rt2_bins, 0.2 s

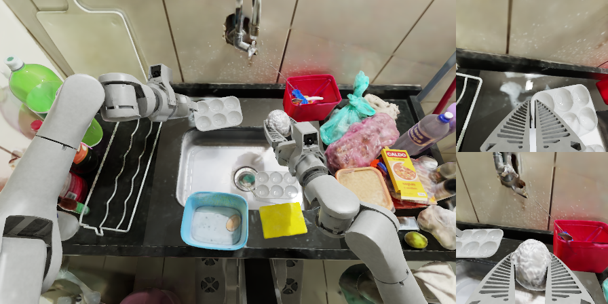R 641 -47 113, 88 19 -43, 21 -98 -1, 64. L 710 215 91, 51 -28 -81, -6 -95 29, 8. Camera 242 97 735, 44 1 -90, 1 -100 -1

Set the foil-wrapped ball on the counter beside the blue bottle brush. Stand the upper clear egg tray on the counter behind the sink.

0 161 151 113 128 127 130 142 145 153 125 130 120 140 248
